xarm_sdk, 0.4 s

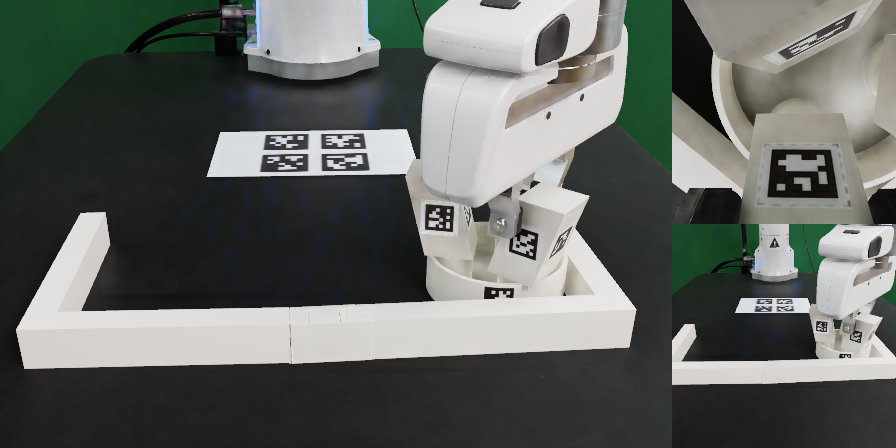R 623 98 82, -1 0 -100, -70 72 1, 34. Camera 1094 -73 305, -89 8 -44, 10 100 -1
arm.set_servo_cartesian([622.6, 98.4, 81.6, 179.7, -0.1, -135.9])
arm.set_gripper_position(365)

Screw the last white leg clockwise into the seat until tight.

arm.set_servo_cartesian([623.1, 98.8, 82.3, 180.0, -0.4, -182.0])
arm.set_gripper_position(0)
